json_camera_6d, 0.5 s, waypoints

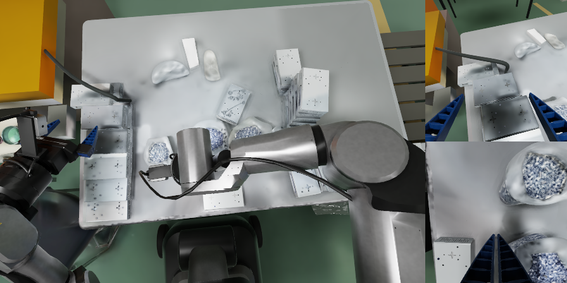R -75 94 667, -18 20 96, -16 -97 17, 4. L -367 -38 561, 11 -68 72, 99 16 0, 101. Camera 754, 1 -18 -98
{"right": {"position": [-0.075, 0.094, 0.667], "rotation": [-0.970, 0.127, -0.205, -0.164, -0.971, 0.173], "gripper": 0.004}, "left": {"position": [-0.367, -0.038, 0.561], "rotation": [0.120, -0.714, -0.690, 0.986, 0.164, 0.003], "gripper": 0.101}}

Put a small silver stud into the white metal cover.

{"right": {"position": [-0.087, 0.083, 0.664], "rotation": [-0.870, 0.217, -0.442, -0.319, -0.933, 0.169], "gripper": 0.000}, "left": {"position": [-0.367, -0.038, 0.561], "rotation": [0.120, -0.714, -0.690, 0.986, 0.164, 0.003], "gripper": 0.101}}
